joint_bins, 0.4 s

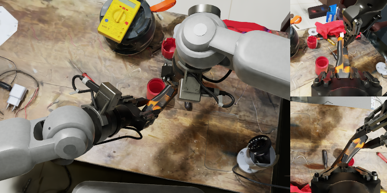R joints 22 50 -70 104 -16 21 -70, 423 -78 204, 4 9 -99, 5 99 10, 0. L joints 23 -42 43 -125 -88 33 -38, 373 -31 192, 40 -54 -74, -62 -76 22, 37. Camera 119 -22 1116, 29 2 -96, 5 -100 0

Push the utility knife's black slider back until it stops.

133 134 121 139 131 111 129 0 128 128 128 128 128 128 128 0
